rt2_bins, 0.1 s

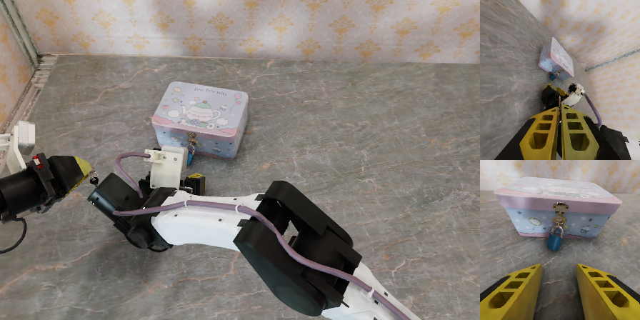R 387 139 17, 89 -17 -41, -16 -98 7, 44. L 303 275 144, 72 -59 -36, -11 -61 79, 1. Camera -98 -19 697, 62 6 -78, 7 -100 -2

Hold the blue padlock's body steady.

0 127 129 128 128 128 128 133 128 128 128 128 129 128 255
